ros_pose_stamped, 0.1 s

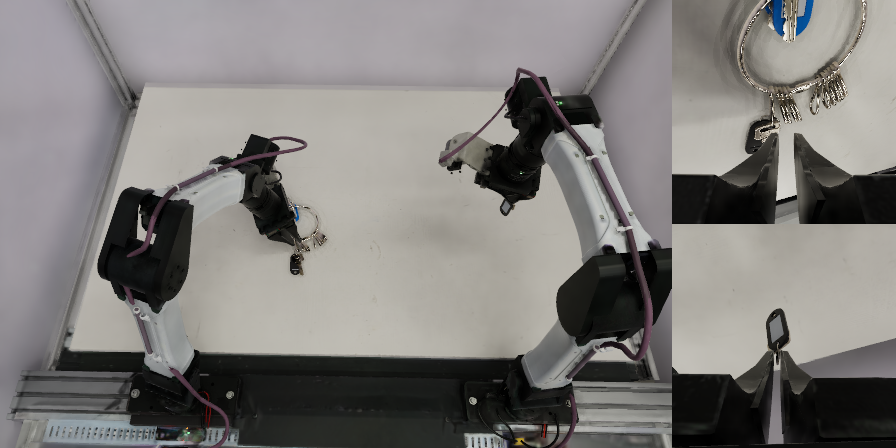R 324 -279 208, 16 11 -98, 97 -22 14, 2. L 320 126 43, 12 -35 -93, 32 -87 37, 11. Camera -171 21 956, 50 1 -87, 2 -100 0
right_pose: {position: {x: 0.3240, y: -0.2788, z: 0.2084}, orientation: {x: 0.775, y: 0.624, z: 0.099, w: 0.009}}
right_gripper: {position: 0.0015}
left_pose: {position: {x: 0.3203, y: 0.1264, z: 0.0430}, orientation: {x: 0.967, y: 0.173, z: 0.031, w: 0.185}}
left_gripper: {position: 0.0112}

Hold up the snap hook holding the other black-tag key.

right_pose: {position: {x: 0.3240, y: -0.2788, z: 0.2084}, orientation: {x: 0.775, y: 0.624, z: 0.098, w: 0.009}}
right_gripper: {position: 0.0000}
left_pose: {position: {x: 0.3225, y: 0.1271, z: 0.0410}, orientation: {x: 0.964, y: 0.182, z: 0.029, w: 0.190}}
left_gripper: {position: 0.0106}
